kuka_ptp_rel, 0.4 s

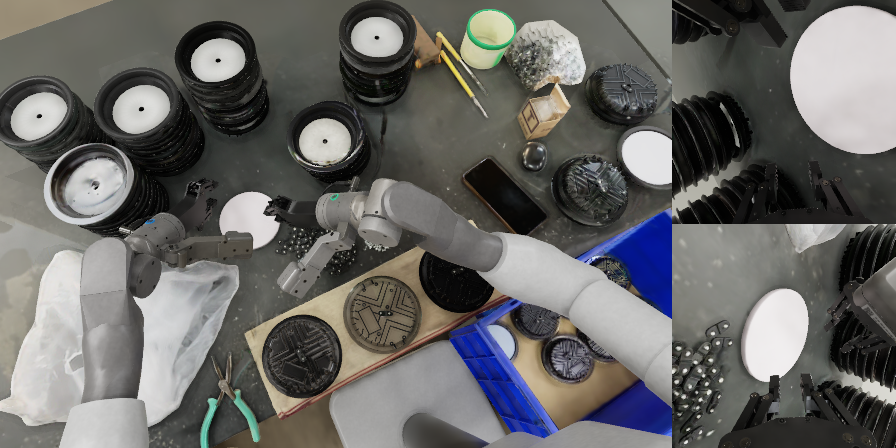R joints 50 -2 -47 -74 -56 2 61, 557 156 65, 51 55 -66, 44 49 75, 20. L joints -87 50 102 -63 1 -26 -28, 648 249 53, 56 -49 -67, -51 44 -74, 31. Camera 267 159 790, 30 -12 -95, -41 -91 -1

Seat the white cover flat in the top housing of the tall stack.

R: PTP_REL {A1 -0.49, A2 -0.56, A3 0.57, A4 0.23, A5 -0.88, A6 -0.37, A7 0.05}
R: GRIP(20.2)
L: GRIP(31.1)
